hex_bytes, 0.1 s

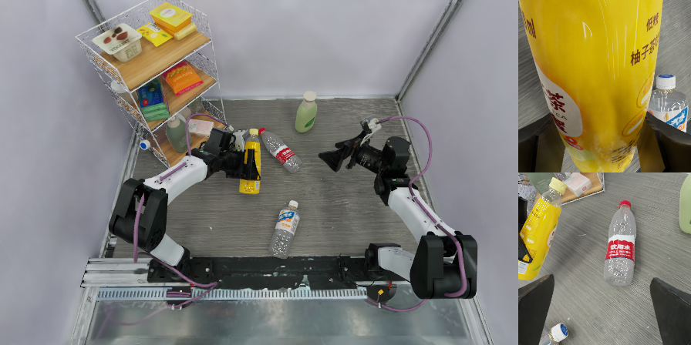R 218 740 506, -72 14 68, 68 32 66, 88. L -40 848 477, 62 71 34, 78 -51 -37, 57. Camera 959, -1 87 50, 100 1 0

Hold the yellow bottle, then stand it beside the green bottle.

7FA7A98478E67FE7A700081C85780E72A86E8E4CF8
